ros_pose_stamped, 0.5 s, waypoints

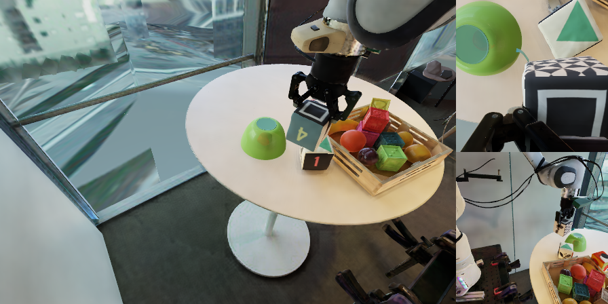R 558 35 188, 2 2 -100, -96 -29 -2, 71. Camera 321 435 509, 58 -39 -71, -56 -83 1
pose: {position: {x: 0.5580, y: 0.0346, z: 0.1882}, orientation: {x: -0.803, y: 0.596, z: -0.002, w: 0.013}}
gripper: {position: 0.0707}

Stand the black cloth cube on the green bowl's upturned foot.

pose: {position: {x: 0.6603, y: 0.0317, z: 0.1782}, orientation: {x: -0.767, y: 0.642, z: -0.002, w: -0.001}}
gripper: {position: 0.0306}
